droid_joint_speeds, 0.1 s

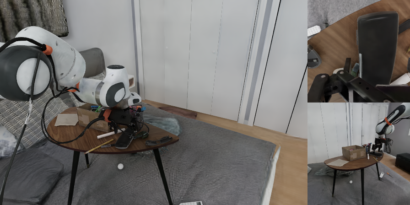R joints -4 16 5 -115 -1 138 -5, 630 16 40, 14 2 -99, -13 99 0, 88. Camera -92 -462 584, 83 38 -40, 41 -91 -1

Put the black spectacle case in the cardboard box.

[0.00, 0.04, 0.00, 0.00, 0.00, 0.04, 0.00, 0.00]
